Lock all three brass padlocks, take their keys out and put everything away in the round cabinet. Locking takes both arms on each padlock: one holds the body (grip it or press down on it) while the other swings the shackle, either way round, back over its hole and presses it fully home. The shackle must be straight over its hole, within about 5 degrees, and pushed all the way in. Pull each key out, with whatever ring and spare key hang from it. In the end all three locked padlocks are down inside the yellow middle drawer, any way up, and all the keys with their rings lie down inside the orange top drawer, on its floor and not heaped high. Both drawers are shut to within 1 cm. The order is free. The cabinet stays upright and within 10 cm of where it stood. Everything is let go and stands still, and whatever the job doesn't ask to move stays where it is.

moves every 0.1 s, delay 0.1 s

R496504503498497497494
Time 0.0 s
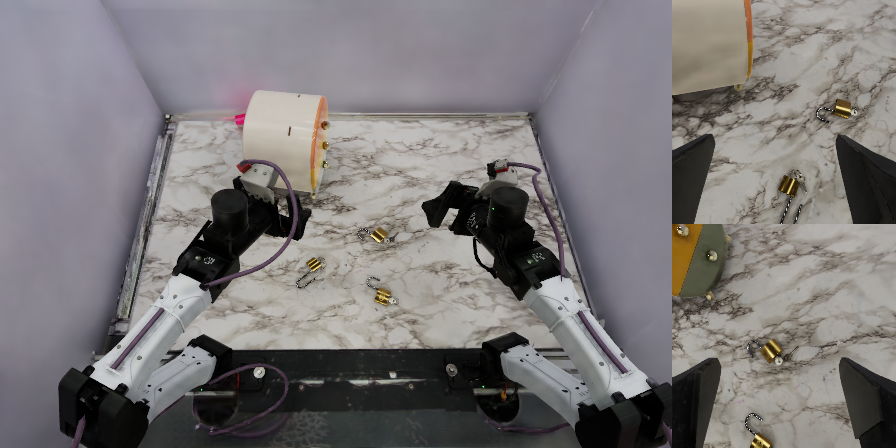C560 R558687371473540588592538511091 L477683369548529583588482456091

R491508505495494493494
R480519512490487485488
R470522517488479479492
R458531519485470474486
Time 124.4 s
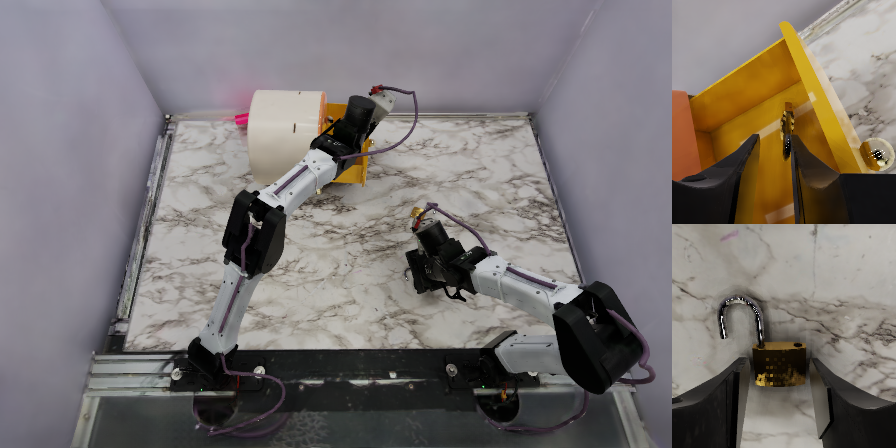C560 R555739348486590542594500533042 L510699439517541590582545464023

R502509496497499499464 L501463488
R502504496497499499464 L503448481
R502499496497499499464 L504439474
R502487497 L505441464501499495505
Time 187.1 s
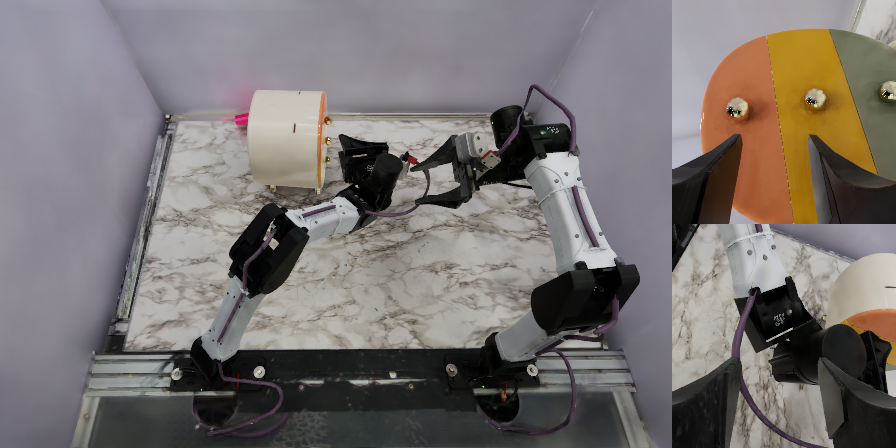C560 R536659364402518492487467593059 L505696419480515597500599484050

L511519497497499502500
L512517497
L512516497
L513517497
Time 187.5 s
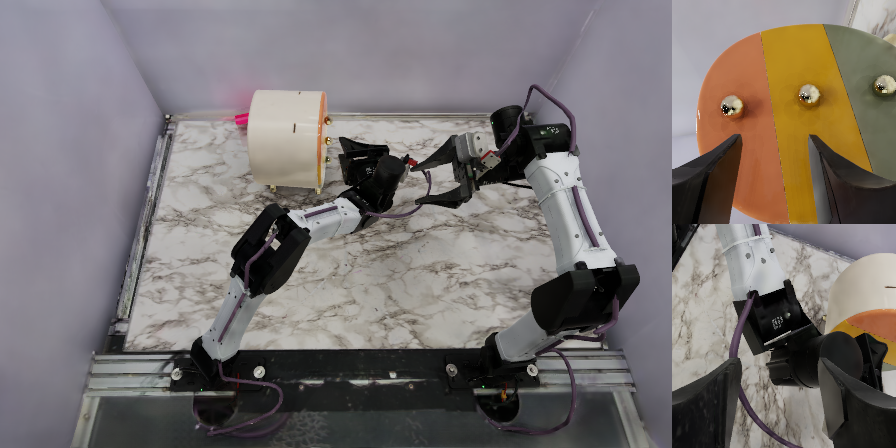C560 R536659364402518492487467593059 L505697419479516596499599483050

L512516497497501501500
L509511497
L505503498
L501497500
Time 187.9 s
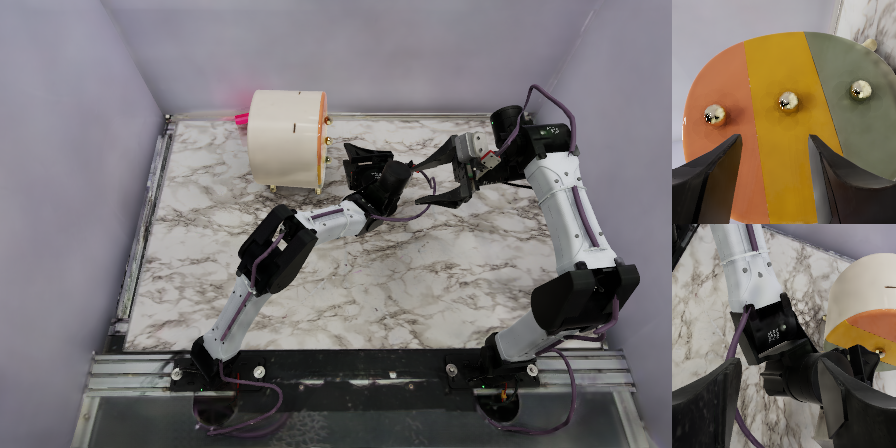C560 R536659364402518492487467593059 L508702418479519596497598480050

L499496501
L499497501
L498498501
L498498500
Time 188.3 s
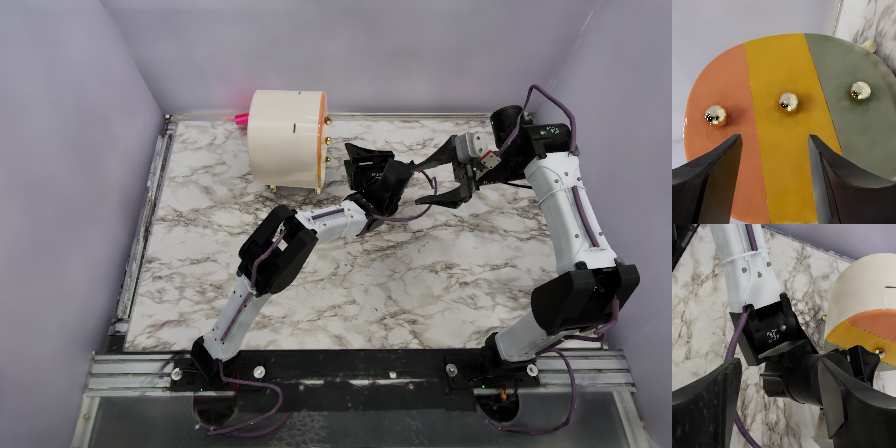C560 R536659364402518492487467593059 L508702418479519596498598480050

L498498500
L499498500
L499498500
L499498500
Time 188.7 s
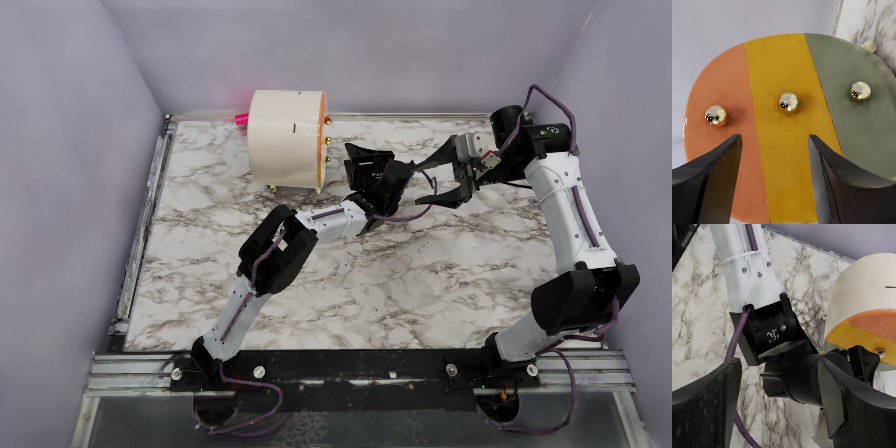C560 R536659364402518492487467593059 L508702418479519596498598480050

L498498500
L499498500
hold
L499498500
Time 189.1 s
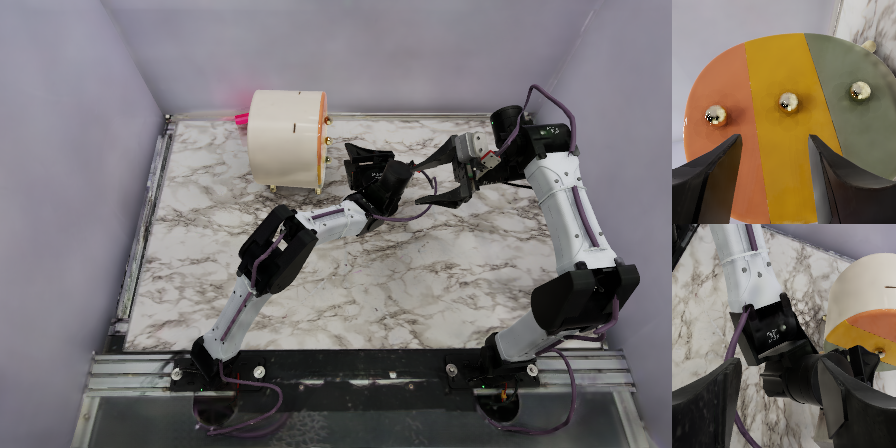C560 R536659364402518492487467593059 L508702418479519596498598480050

L499498500
hold
hold
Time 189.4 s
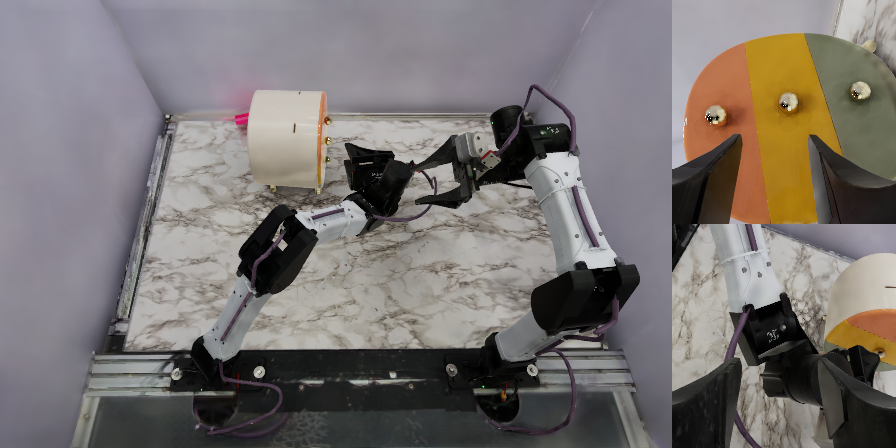C560 R536659364402518492487467593059 L508702418479519596498598480050

done
